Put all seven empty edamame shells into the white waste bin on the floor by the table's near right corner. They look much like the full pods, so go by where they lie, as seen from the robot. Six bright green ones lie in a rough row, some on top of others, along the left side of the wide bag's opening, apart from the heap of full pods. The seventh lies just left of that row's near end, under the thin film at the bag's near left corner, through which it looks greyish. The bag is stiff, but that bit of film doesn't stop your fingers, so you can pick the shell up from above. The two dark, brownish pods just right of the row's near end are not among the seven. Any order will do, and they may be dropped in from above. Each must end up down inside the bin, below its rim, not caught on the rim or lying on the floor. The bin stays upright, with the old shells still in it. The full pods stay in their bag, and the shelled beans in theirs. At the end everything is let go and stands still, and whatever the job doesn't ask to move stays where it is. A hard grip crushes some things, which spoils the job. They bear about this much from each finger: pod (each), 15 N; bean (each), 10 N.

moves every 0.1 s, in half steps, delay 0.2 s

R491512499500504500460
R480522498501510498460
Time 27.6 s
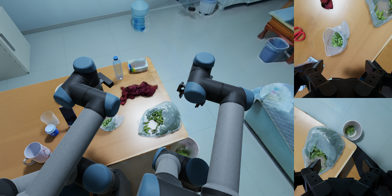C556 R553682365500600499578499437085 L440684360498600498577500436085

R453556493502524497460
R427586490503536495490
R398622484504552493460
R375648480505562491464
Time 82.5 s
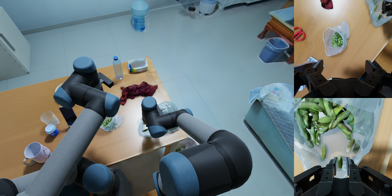C556 R501744356500600500547500411020 L440684360498600498577500436085

hold
hold
hold
hold
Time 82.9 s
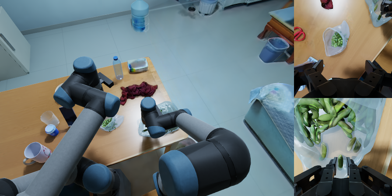C556 R500745355500600500546500411020 L440684360498600498577500436085

hold
R500506500500504500500
R499512502500506500500
R498528503500512500500
R496544502498516499500
R497546501498514499500
R498544499498512499500
R499532497498506499500
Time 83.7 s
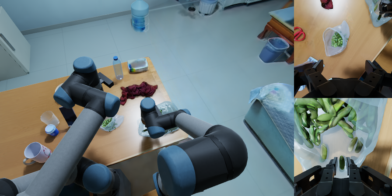C556 R500748356500600501543501410020 L440684360498600498577500436085

R502522497
R502514497
R502508497
R502506497
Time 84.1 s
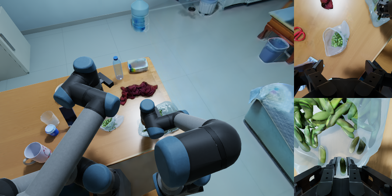C556 R499752357500600500540500408020 L440684360498600498577500436085

R502504497
R502502497
R502502497
hold
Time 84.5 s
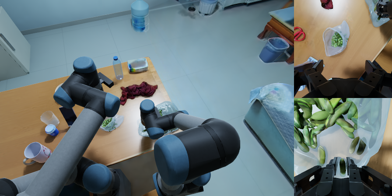C556 R499752356500600500540500408020 L440684360498600498577500436085

hold
hold
hold
hold
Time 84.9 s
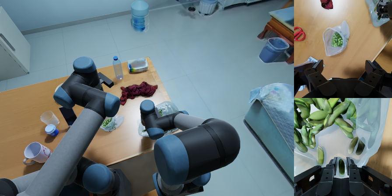C556 R500753356500600500540500408020 L440684360498600498577500436085

R499498502502500501491
R499498502502502501491
R499498502502500501491
hold
R505490503
R511480504
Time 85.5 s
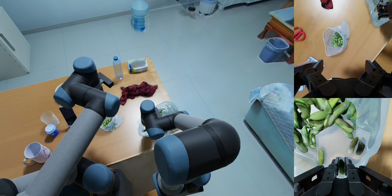C556 R500753356500600500539500408012 L440684360498600498577500436085

R523458504
R532438505
R540412503
R546392504
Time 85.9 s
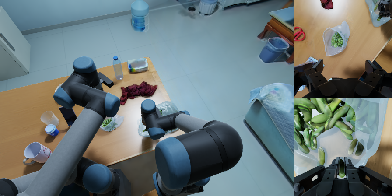C556 R501750356500600501539501408011 L440684360498600498577500436085

R543400502
R536414502
R525440501
R513462501
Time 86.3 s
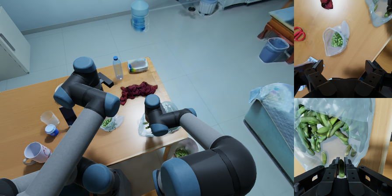C556 R506739357500600501539500408011 L440684360498600498577500436085

R507480500
R503490502
R502494501
R501496503
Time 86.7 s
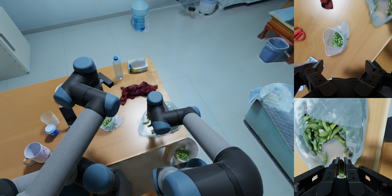C556 R508734357500600501539501408011 L440684360498600498577500436085

hold
hold
hold
hold
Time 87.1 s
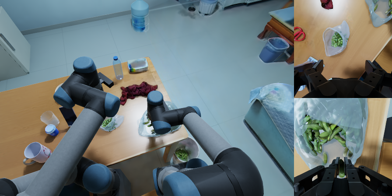C556 R509733357500600500540500408011 L440684360498600498577500436085

hold
R514502499500502500500
R529502498500504500500
R568500498500510500500
R605500499498516499500
R649500500498522499500
R684500499498526499500
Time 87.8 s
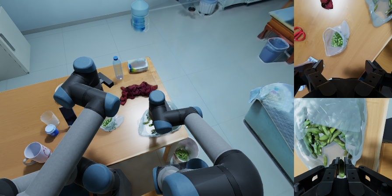C556 R512733357500600501538501407011 L440684360498600498577500436085

R707502499500528500500
R722502498500530500500
R727502497500530500500
R729502498499532502500
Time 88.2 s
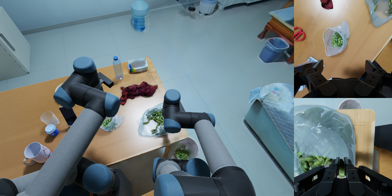C556 R532732358500600500529500404011 L440684360498600498577500436085

R730500496499532502500
R730500496499532502500
R715500497500530500500
R702500496500528500500
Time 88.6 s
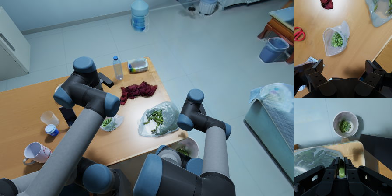C556 R560732359500600500516500401011 L440684360498600498577500436085

R662500498500522500500
R627500498500516500500
R583500498500510500500
R549500499500506500500
